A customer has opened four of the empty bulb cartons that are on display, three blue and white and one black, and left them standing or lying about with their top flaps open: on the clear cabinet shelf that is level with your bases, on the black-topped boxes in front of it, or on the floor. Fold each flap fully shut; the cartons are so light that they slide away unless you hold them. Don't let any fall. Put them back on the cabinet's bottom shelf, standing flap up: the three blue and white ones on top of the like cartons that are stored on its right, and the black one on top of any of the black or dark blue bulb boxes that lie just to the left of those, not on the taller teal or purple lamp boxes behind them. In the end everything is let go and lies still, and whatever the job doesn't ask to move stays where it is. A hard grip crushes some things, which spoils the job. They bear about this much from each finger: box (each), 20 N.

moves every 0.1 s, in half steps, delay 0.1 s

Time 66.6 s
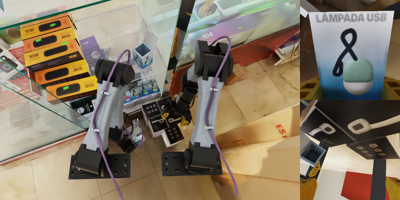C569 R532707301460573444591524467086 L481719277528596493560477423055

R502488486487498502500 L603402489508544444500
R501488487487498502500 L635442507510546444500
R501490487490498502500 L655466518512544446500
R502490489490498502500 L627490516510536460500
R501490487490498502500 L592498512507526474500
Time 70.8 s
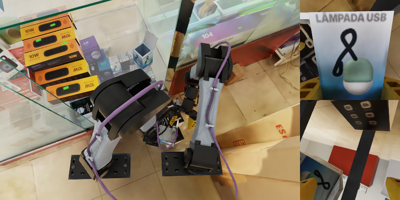C569 R539698292468550419593534485086 L516694281534594490475499403055

hold
R530492497500494500500
R559482495503488500500
R584488488506488497500
R604494487512490492500
R597498475515492489500
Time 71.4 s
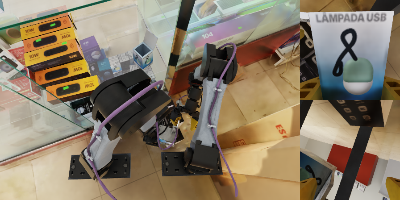C569 R545697290468548419592536485086 L516694281534594490475499403055

R585500467519492488500
R557506465521494486500
R534512463523498486500
R502516472521502486500
R476518478518506487500
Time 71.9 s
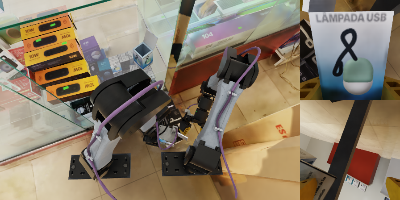C569 R551695277465547419591537482086 L516694281534594490475499403055

R467522491514506488500
R459522500511504491500
R465518509510504493500 L510498507504498496500
R469512507507504495500 L517496511505500491500
R476508508506510497500 L525494515507500487500
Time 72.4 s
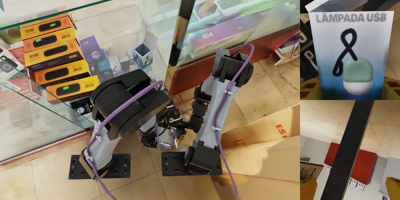C569 R546696271470548418593535486086 L513694279528595487475495403055

R479506508504512498500 L529492516507500487500
R479506508504512498500 L529492516505500486500
R479506508504512498500 L529492516505500486500
R506490517504506498500 L542496517497482468500
R532474527504500498500 L554500515488464451500
R547470532506502500500 L557504517481450444500
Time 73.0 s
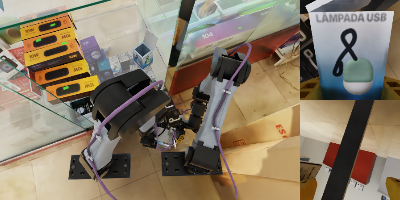C569 R546696271472548417593534488086 L512695278528595488476495403055

R560468536507502498500 L555506518475444444500
R553478537511504497500 L539506511468446452500
R546490539515502495500 L523510502461446459500
R528494550534510493500 L516514504458446466500
R514492562552522494500 L516514509455448467500
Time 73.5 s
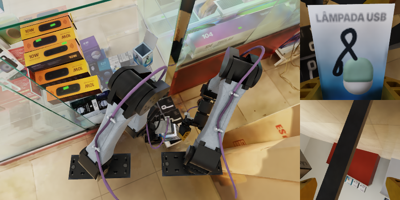C569 R551693274466548419591537483086 L520697284560580492509484402055

R510488580570530491500 L515512514451450468500
R510492593580536490500 L514510521449450470500
R513498604584536488500 L515502525445452471500
R516500613587536488500 L515496522441454470500
R517490614587540485500 L518484525438456470500
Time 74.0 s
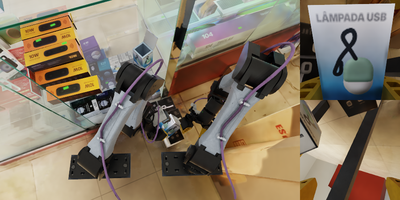C569 R549687281455568442589541480086 L523699290574567496531459414055

R517480614587542485500 L518476525438458470500
R516466618587542485500 L524456527445466468500
R518456622589542486500 L530442530452472469500
R512448628590542488500 L523456516466484477500
R507440629592542489500 L516468509481492485500
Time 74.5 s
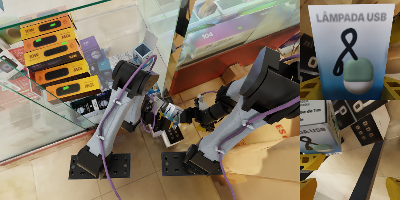C569 R545680291448585490585549479086 L529692300587548499539429441055

R502436619587538491500 L507484504488496495500
R500432612585534494500 L501496499493496502500
R503454579562522492500 L500500497494496503500
R502474548542512490500 L497502494494496503500
R513484542529508489500 L496504496494496503500
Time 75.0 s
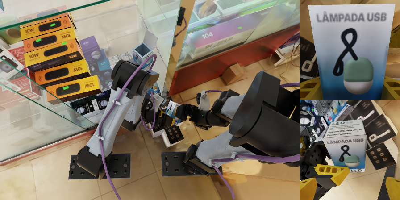C569 R539672298450582527581556481086 L531690301589545500538425446055

R520484546528506488500 L496504496494498503500
R529482560529506486500 L496504496
R531480561529506486500 L496504496
R531482558528506488500 L497504494
R531482558528506488500 L497504494
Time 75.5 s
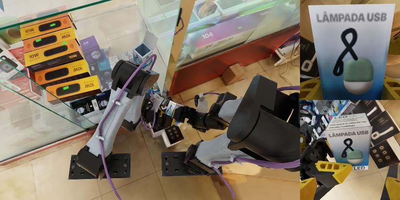C569 R537673296450582527581556481086 L531690301589545500538424447055

R528484553526504489500 L497504494
R523488543521504489500 L496504496
R518492533515502492500 L497504497
R514494523511500494500 L497504497
R509496517507500495500
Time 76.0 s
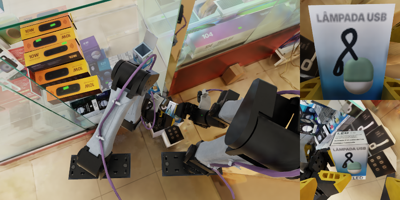C569 R540671301454581535582554484086 L531690301589546499539424448055

R506498511
R505498507
R503498503
hold
hold
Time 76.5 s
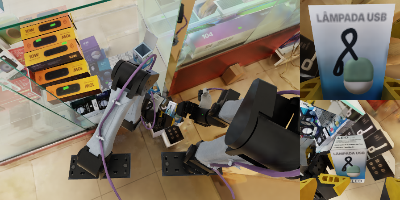C569 R541671303455581538583554485086 L531690301589546500539424448055

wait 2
R508510515500500494500
R514520529500502489500
R509530535500500489500
R504536534500500489500
R497538524498502490500
R495536520498502493500
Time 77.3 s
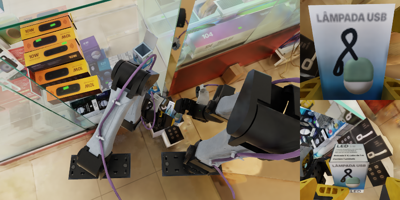C569 R540673308456582537585551488086 L531690301589546500539424448055

R496538516498504493500
R498538511498506496500
R498538514500506494500
R496536516500506494500
R495538512498504496495
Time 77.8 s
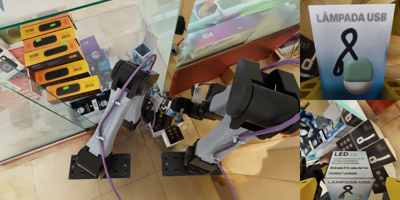C569 R537678311456582537586551489086 L531690301589546500539424448055

R496538510497504494495
R492528500497502497495
R497518500497502497495
R503512497499504499495
R504514493
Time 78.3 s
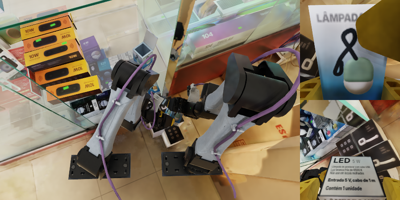C569 R535682313456582537586551490078 L531690301589546500539424448055

R504514490496504499500
R502514489494504497500
R504514487494504497500
R502514489494502497500
R502510489
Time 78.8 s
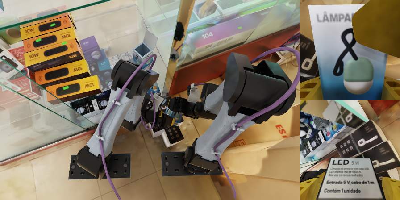C569 R535683313456582537585551489076 L531690301589546500539424448055

R502506491
R501502493
R500502494
R500502494
R498500496
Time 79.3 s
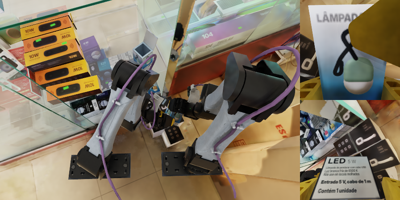C569 R535684312458583536586549488076 L531690301589546500539424448055

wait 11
R500500500500500500495
R500500500500500500495
R500500500500500500495
R500500500500500500495
R500500500500500500495
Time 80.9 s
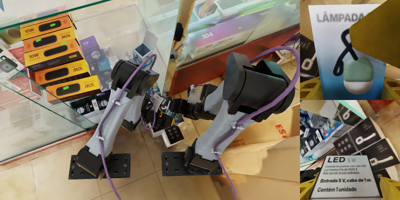C569 R535684312458583536586549487071 L531690301589546500539424448055

R500500500500500500495
R501500499500500500495
R503502500500502500495
R504502498500502497495
R506502500500502497495
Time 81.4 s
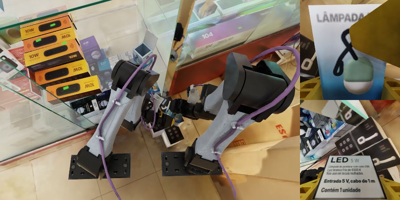C569 R534684312456582536585551488061 L531690301589546499539424448055

R506502500500502497495
R504502501500502497495
R504502501500500497495
R504502501500500497507
R504502501
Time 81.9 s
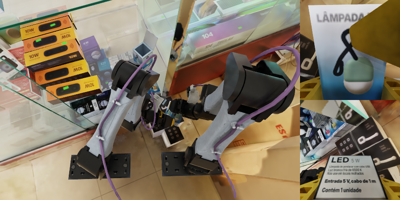C569 R534684312456582536585551488060 L531690301589546499539424448055

R504502501
R504502501
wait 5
L501500501500500500532
L500500500500500500533
R496498502 L500500500500500500518
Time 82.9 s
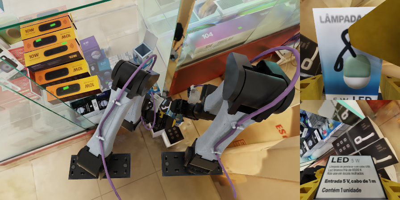C569 R536685311460584536587547486060 L531690301589546499539424448077

R487492502503498508500
R486492503503498511500
R486492503503498511500
R486492503502498510500 L471498481496504504500
R489494503502498507500 L442496463492508506500
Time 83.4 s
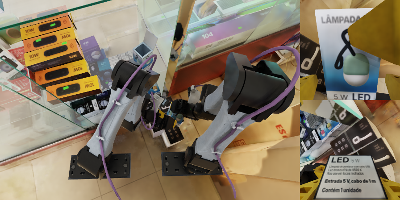C569 R536685311460585536587547486060 L531690301589546499539424448087

R493496502 L429484465488506508500
R496498502 L434468477486502503500
L451450503490496505500
L457444515489490509500
L461434519489486509500
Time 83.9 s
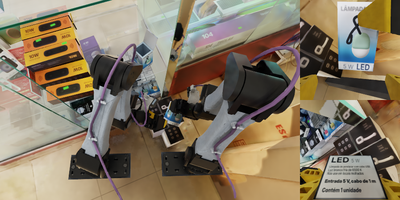C569 R535684311457583536586550487060 L518686301586551502546425452087

L463432520488484510500
L460434517484480512500
L457436517481478512500
R497498519510510493500 L454428529484474512500
R492498539519520485500 L453424539486474512500
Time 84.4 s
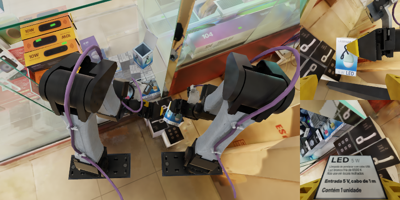C569 R535684312457583536586550487060 L512668310584552514553428455087

R475496545526522478500 L445418550491472513500
R465494550530524476500 L439416563496472513500
R461490551533526476500 L424420580499470516500
R461486557539528476500 L415426590502470515500
R455482564543530477500 L406450599499470516500
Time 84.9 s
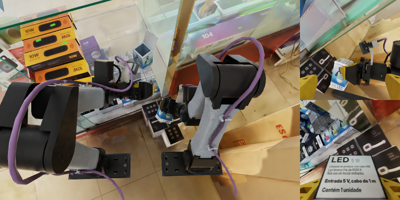C569 R525685315466583545590543490060 L502650324578554531562433460087

R449478573549532480500 L402468600496472516500
R446480570553534481500 L419480583496478510500
R445480572556534481500 L438492565496484507500
R442484566561534480500 L466504528493492505500
R440488562563532482500 L485504511492496503500
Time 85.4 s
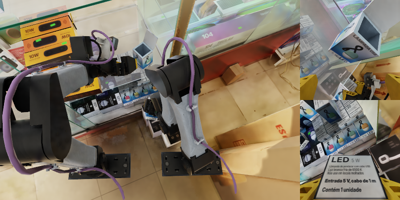C569 R507689320479576561595530495060 L484640346567556549574440469087

R440498553564532480500 L494504503493498502500
R441500549567532480500 L494504503493498502500
R438504546568530479500 L502486507499500499500
R438508541567526475500 L507470510504502496500
R444510543563526473500 L509472508504502496500
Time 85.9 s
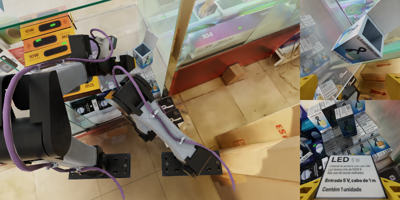C569 R487698326489555583598518500060 L483640346566557549574440470087

R448510542558524472500 L507476504
R455508551551524471500 L506478505
R460508555544522470500 L506478505
R469506572534522466500 L506478505
R475508583525522464500 L506478505
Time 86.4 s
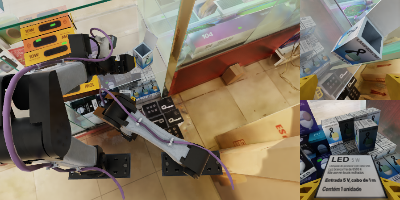C569 R469706336498529596600507500060 L483640347566557549574440470087

R480510598518518465500 L504480504
R486518610510514466500 L506484500
R503522612504514469500 L506488497
R509524609499512472500 L504490496
R513510580502514486500 L503494497
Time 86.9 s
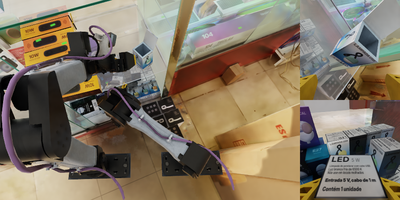C569 R460707359506517598600499494060 L483638347567556550573439469087

R516498556507516498500 L503496497
R517500523506512500500 L501500499
R517506505504510498500
R520510496501510496500
R517508496501508496500
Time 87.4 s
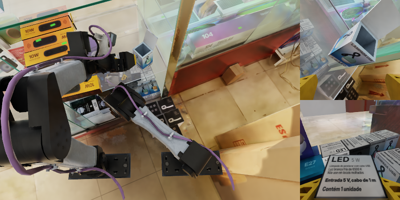C569 R460706369510515598600499490060 L484637347567555549573439469087

R517506499501508496500
R517504499501508496500
R515504498501508496500
R513500498503508497500
R508498500501506499500
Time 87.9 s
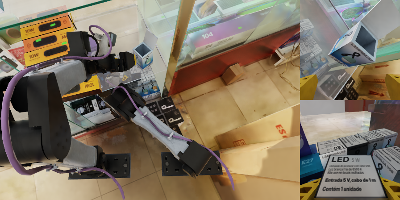C569 R461707368511515598599498489060 L484637347567555549573439469087

R506496500
R501496501
R500496500
R497496500
R497496500
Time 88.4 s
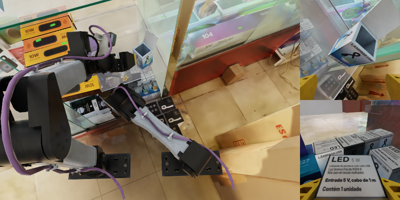C569 R462707368514514598599497486060 L484637347567555549573439469087

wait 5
R499508501
R500518500
R500526500
R501536499
R504538496
R504534496
R503524497499500499516
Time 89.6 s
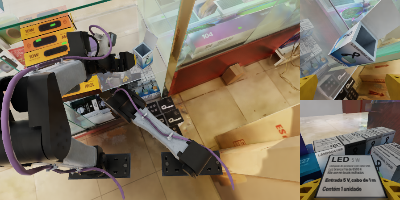C569 R461709368514513598599499486060 L484637347567555549573439469087

R501518499499500499516
R503518497499500499509
R507520495
R507522495
R508522494
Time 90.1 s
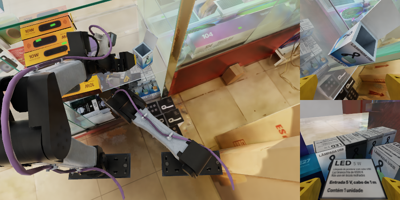C569 R461709369514512598599500486075 L484637347567555549573439469087

R502498474502504504500
R495470458508508512500
R490466440505502510500
R472454433503494508500
R462452444491478498500
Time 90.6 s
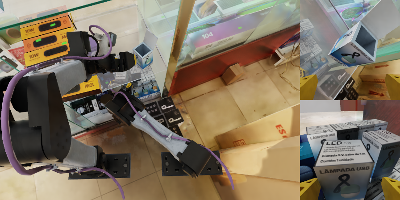C569 R464715360515516598599494485075 L484637347567555549573439469087

R460458455480466487500
R481466458468460479500
R497480456458456472500
R510490444451452468500
R519494436449450467500
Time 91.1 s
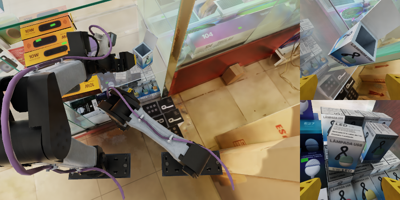C569 R467714347502533594597477506075 L484637347567555549573439469087

R528496431446448470500
R537496428445448471500
R542488425444444475500
R546482420444438481500
R556470418443436488500 L505494507529510513500
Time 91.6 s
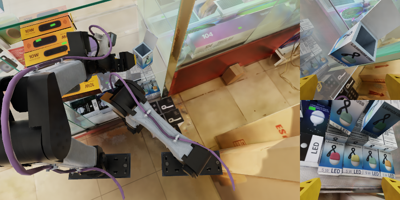C569 R480715331489566575583465543075 L484637347567555549573439469087

R563460417443434494500 L509486514555522526500
R570446415445436501500 L509484514572528537500
R570434415447438508500 L508484518580530541500
R565424421450446516500 L504492517578528542500
R560420422453454522500 L501502517574526544500
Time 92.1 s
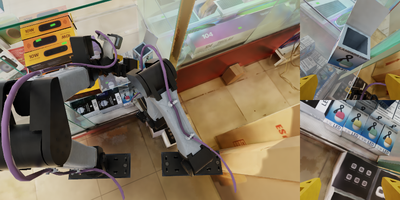C569 R498707320479586546567479571075 L486636347568550553573456448087

R547422429459462524500 L501506514568524541500
R538426429460468523500 L502506513562522538500
R527428441464472524500 L500514506542514528500
R519426455469476525500 L500524500525508520500
R514426461471478525500 L497526500512502514500
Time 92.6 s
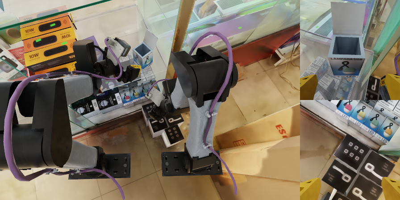C569 R513692316465590525558500581075 L489635347569542559567493426087

R511422464473480527500 L494524503506500511500
R510420466476482526500 L488518510503496508500
R511418467478486526500 L484516515500494508500
R506436479485490522500 L484516515499494507500
R504452490491494519500 L485516513500494506500
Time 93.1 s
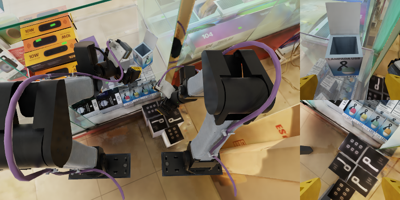C569 R521678317456588514554513583075 L489635346569541559566499425087

R492468488494496516500 L486514515500496506500
R488474486495496514500 L486516515500496506500
R484476485496496513500 L488516513500496506500
R484476488499496513500 L488514513500496506500
R484476491499496513500 L488512513500496506500
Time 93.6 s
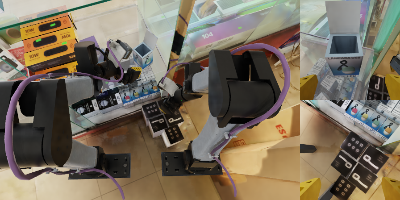C569 R522676317454588512553517583075 L489636346569542559566499424087

R484476491499496513500 L489506512
R487478493500498511500 L492502509
R490484496500498508500 L494502503
R494492497
R496500496
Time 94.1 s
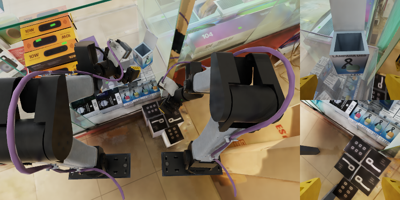C569 R521673316449585511551519584075 L488637348567543560567501425087

hold
hold
hold
L506494520501496499500
L512488541504492496500
L523496549504492496500
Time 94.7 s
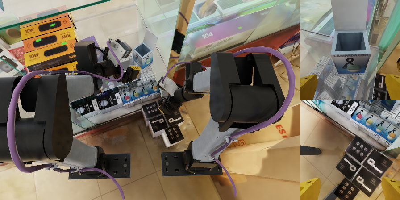C569 R520673316448585510550520584075 L488637348566544561567501426087

L533502547504494496500
L544510538
L544510535
L540508531501498496495
L537506528501498496495
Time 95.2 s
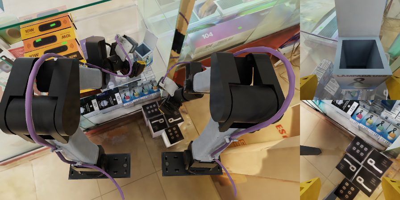C569 R520673316448585510550520584075 L492641356565544562569502427087

L529510513500500497495
L524516498499502499495
L517510494499502499495
L513504495500502500495
L511500494501502499495
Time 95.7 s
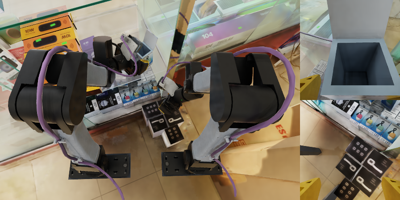C569 R520673316448585510550520584075 L496644359565545561568501427077

L511500494501502499495
L511500494500502497495
L511500494499502499495
L510502495499502499495
L507502495499500499495
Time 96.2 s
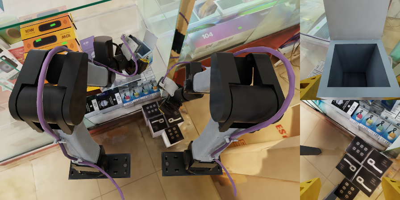C569 R520673316448585510550520584075 L497644359565544561568501427069

L503502497499500499495
L500502497499498499495
L498504496499498499495
L498506496497500500495
L500504497497500500495
